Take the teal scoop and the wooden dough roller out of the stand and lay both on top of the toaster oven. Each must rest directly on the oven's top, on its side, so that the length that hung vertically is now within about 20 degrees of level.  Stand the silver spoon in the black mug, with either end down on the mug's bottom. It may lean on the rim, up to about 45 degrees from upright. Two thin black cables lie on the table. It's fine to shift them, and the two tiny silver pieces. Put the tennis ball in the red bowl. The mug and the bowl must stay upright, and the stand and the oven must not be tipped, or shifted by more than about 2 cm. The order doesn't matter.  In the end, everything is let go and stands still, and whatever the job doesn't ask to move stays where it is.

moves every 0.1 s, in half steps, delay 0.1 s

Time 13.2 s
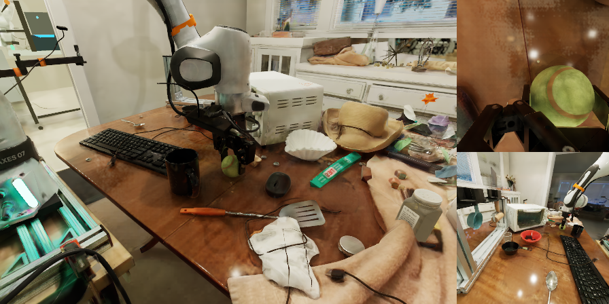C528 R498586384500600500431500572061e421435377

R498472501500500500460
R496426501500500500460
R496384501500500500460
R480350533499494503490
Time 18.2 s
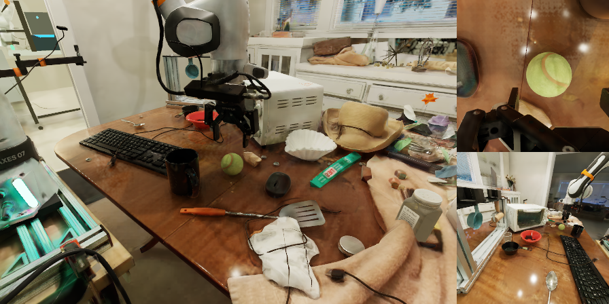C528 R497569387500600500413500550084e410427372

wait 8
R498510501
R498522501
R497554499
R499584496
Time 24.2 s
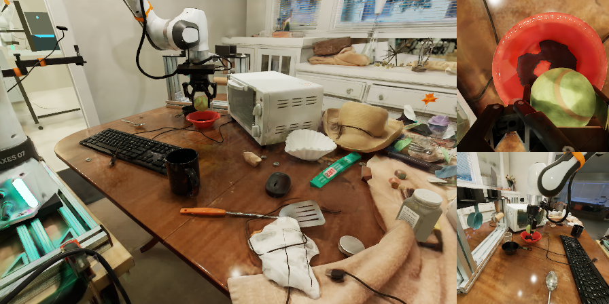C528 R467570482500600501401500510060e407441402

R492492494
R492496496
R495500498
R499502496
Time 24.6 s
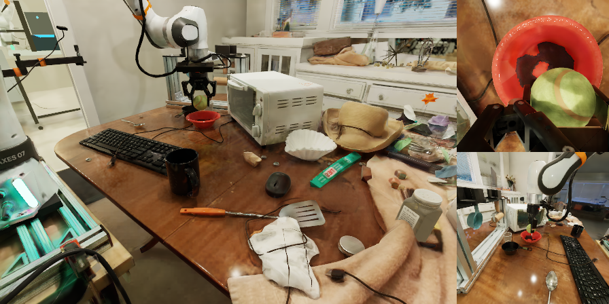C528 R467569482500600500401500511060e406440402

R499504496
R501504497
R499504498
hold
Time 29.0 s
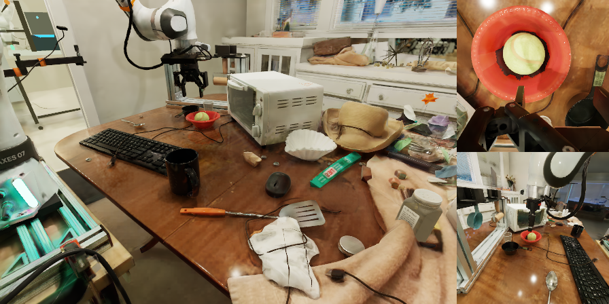C528 R456561487503600504406502535073e399435399

R409508490498568484490
R433506490501558485490
R414504496502568482492
R430498495503558484500
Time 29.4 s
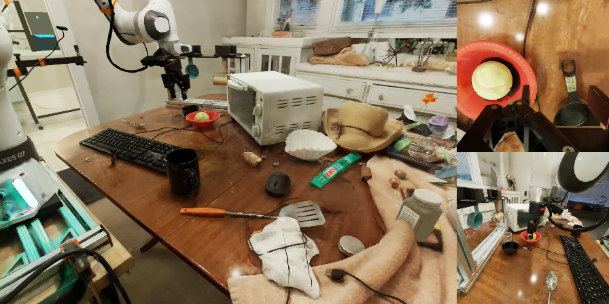C528 R442563488509600501421506561062e392433399

R411498500505568483500
R429496497504558486500
R411498502505570483500
R432498499503558484500
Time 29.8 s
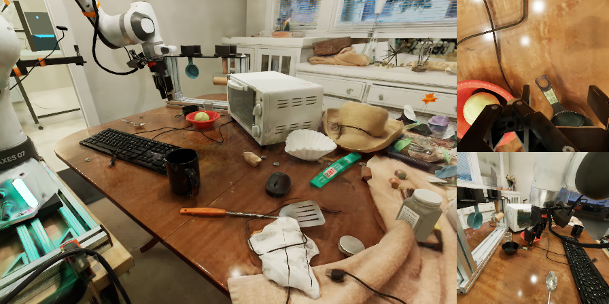C528 R430564490514599499440509580062e386432399

R411500502502570482500
R434500494501556485500
R413502499500572483500
R439502496499558485500
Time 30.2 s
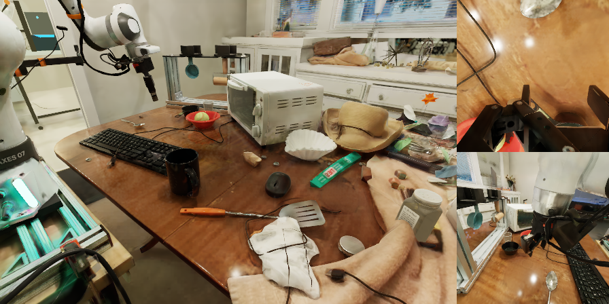C528 R415564493519598498471508595062e379432400

R415504505500574481494
R393508515500592477494
R366510524501608472500
R349514534500616470500
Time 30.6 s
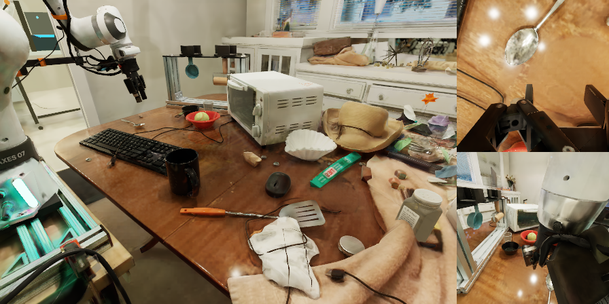C528 R398565494521597492509507599056e372433402

R374544528501604472500
R409572519500590477500
R465578508500562481500
R506570500497538486500
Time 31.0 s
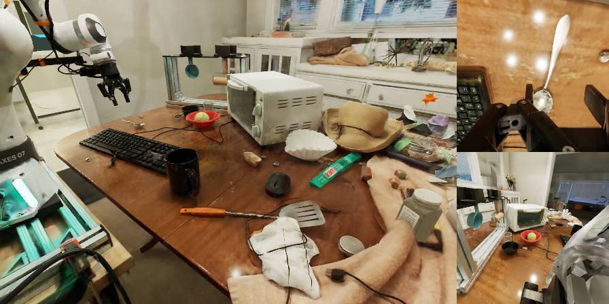C528 R377569497523596483551503586056e363439408

R521540499498522488500
R520514503499514492500
R511498507500510494500
R505492509501508496500
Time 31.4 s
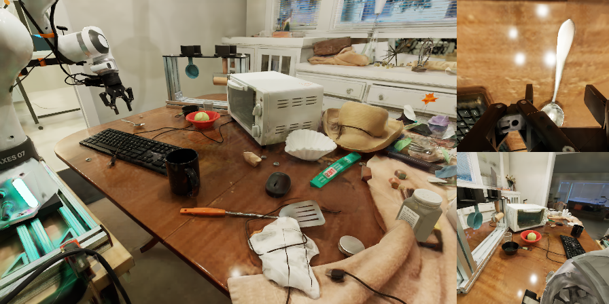C528 R377578496525594478562502579056e360445413

R504494505501508496500
R505496502501508496500
R504498501499506496500
hold
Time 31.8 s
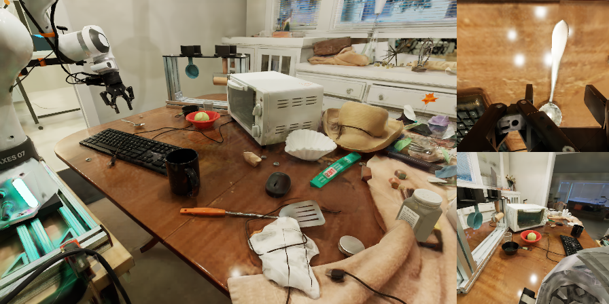C528 R378578497525595479564501577056e360445413

hold
hold
hold
hold
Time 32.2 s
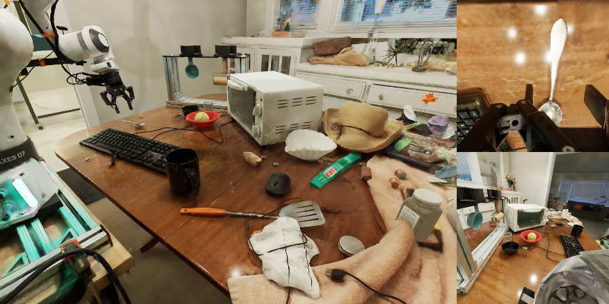C528 R378578497526594478565500576056e359446414

hold
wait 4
R505512496500500500490
R508524493500500500490
R517546488500500500476
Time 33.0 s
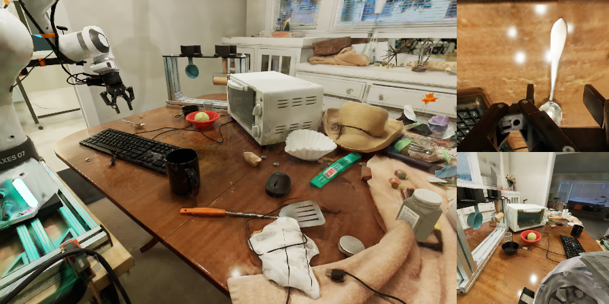C528 R378578497526594477565500576050e359446414

R523564486502500499484
R521564488503500501486
R518558491
R513542495
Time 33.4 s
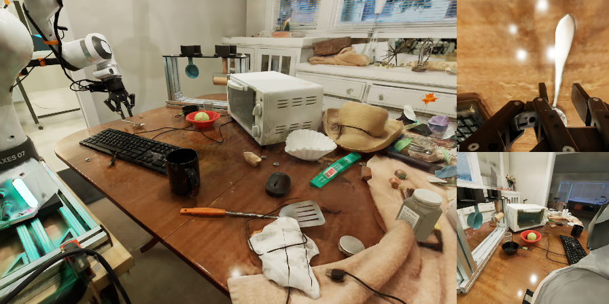C528 R381585494527593475565501576029e358449416

R508528499505498502500
R505516502506498504500
R503508503506498504500
R501506504506498504500
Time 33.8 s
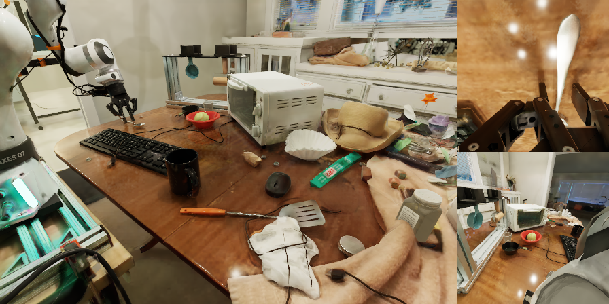C528 R382589494527593475566501576029e358451418

R501506504506498504500
R501506502506498504500
R502506499505498502500
R501504496503498503470
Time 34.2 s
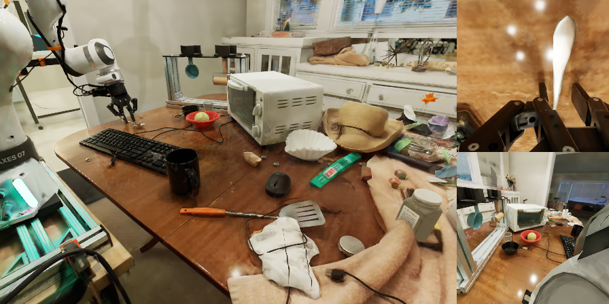C528 R382589495527593477565500576029e358451418

R498502494501498502470
R498502494501498502474
R501502496501498502483
R501502497500498500491
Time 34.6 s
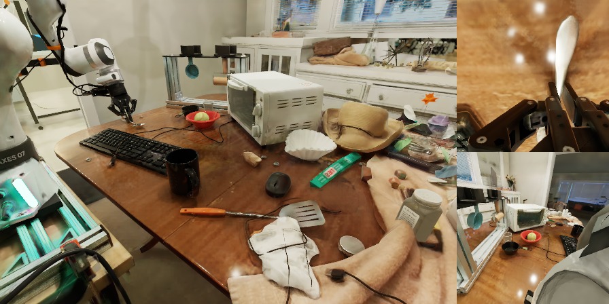C528 R382589494526594478565500576009e359450417

R501502497498498501491
R501502497498498501491
R501502497
hold
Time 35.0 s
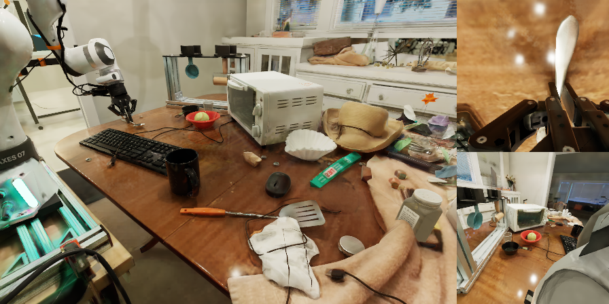C528 R382589494526594478565500576009e359450417

hold
hold
hold
hold
